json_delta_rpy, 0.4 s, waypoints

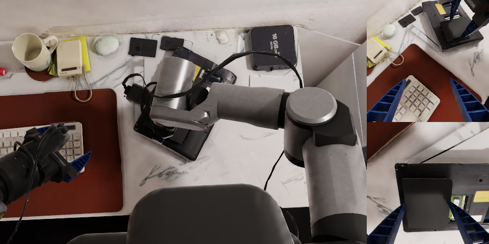R 339 14 69, 4 7 -100, 87 -49 0, 80. L 283 236 146, 45 -50 -74, -74 -67 1, 79. Camera 117 -7 1188, 19 -1 -98, -5 -100 0

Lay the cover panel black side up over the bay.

{"right": {"position": {"x": -0.5, "y": -1.1, "z": -16.3}, "rotation": {"roll": -0.1, "pitch": 0.0, "yaw": 0.1}, "grip": 0.71}, "left": {"position": {"x": -0.4, "y": 0.2, "z": -0.1}, "rotation": {"roll": 0.0, "pitch": 0.1, "yaw": 0.1}}}
